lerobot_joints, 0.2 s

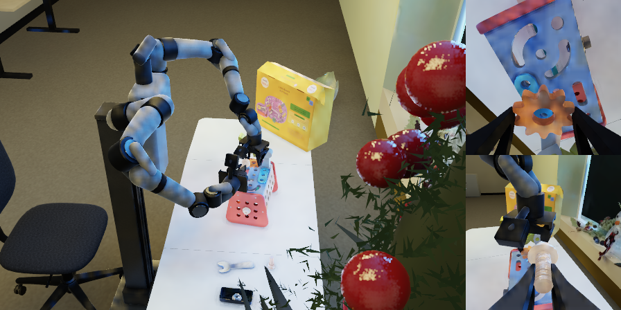R joints -24 92 -55 -117 64 -45 -52, 362 -164 351, 27 96 0, 96 -27 2, 13. L joints -77 32 -85 -110 -1 39 -64, 388 20 253, 1 -1 -100, -88 48 -1, 52. Camera 500 -1527 1342, -10 82 -56, 99 12 0
{"right_j1.pos": -23.6, "right_j2.pos": 92.2, "right_j3.pos": -55.3, "right_j4.pos": -116.8, "right_j5.pos": 64.1, "right_j6.pos": -44.9, "right_j7.pos": -51.7, "right_grip.pos": 15, "left_j1.pos": -76.7, "left_j2.pos": 32.0, "left_j3.pos": -84.5, "left_j4.pos": -109.9, "left_j5.pos": -1.1, "left_j6.pos": 39.1, "left_j7.pos": -64.0, "left_grip.pos": 58}

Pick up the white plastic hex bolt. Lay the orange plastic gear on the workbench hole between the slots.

{"right_j1.pos": -23.7, "right_j2.pos": 92.2, "right_j3.pos": -55.3, "right_j4.pos": -117.1, "right_j5.pos": 64.5, "right_j6.pos": -44.9, "right_j7.pos": -52.5, "right_grip.pos": 0, "left_j1.pos": -71.8, "left_j2.pos": 26.0, "left_j3.pos": -87.1, "left_j4.pos": -105.8, "left_j5.pos": -4.4, "left_j6.pos": 39.6, "left_j7.pos": -61.1, "left_grip.pos": 13}
